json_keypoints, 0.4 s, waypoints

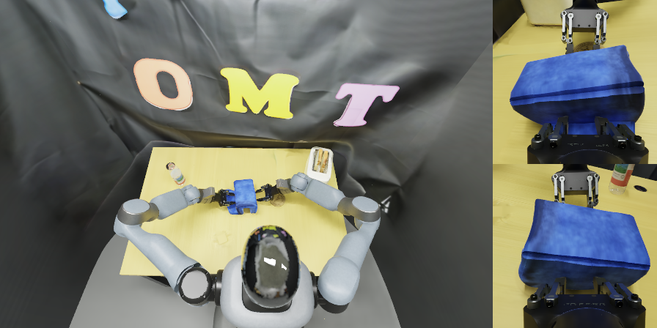R 517 30 50, 2 75 -66, 98 12 17, 39. L 503 138 48, 24 -71 -66, -97 -16 -18, 39. Camera -94 38 1371, 53 3 -85, 2 -100 -2
{"right": {"points": [513.7, -60.3, 128.3, 487.7, 26.7, 44.5, 545.3, 33.8, 54.7]}, "left": {"points": [474.2, 223.5, 126.6, 473.9, 133.2, 42.3, 531.2, 142.6, 52.8]}}

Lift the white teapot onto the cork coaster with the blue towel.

{"right": {"points": [492.8, -91.5, 156.8, 473.6, -0.5, 75.3, 532.3, 1.6, 85.5]}, "left": {"points": [482.1, 171.4, 159.1, 469.7, 79.5, 77.2, 528.7, 81.5, 88.0]}}
